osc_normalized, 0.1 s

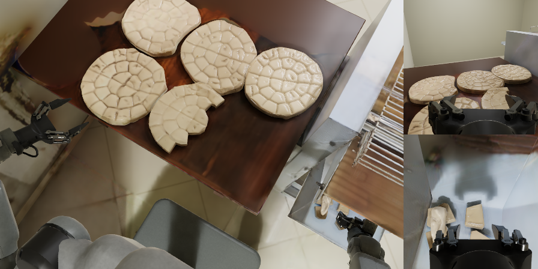R 547 -441 -260, 49 8 -87, 16 -99 0, 58. L 293 451 236, 89 -36 -28, -37 -93 1, 89. Camera 133 -38 1217, 27 16 -95, 51 -86 0

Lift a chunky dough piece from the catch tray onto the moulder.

[0.007, 0.001, -0.013, 0.000, 0.000, 0.000, -0.29, 0.000, 0.000, 0.000, 0.000, 0.000, 0.000, -1.00]
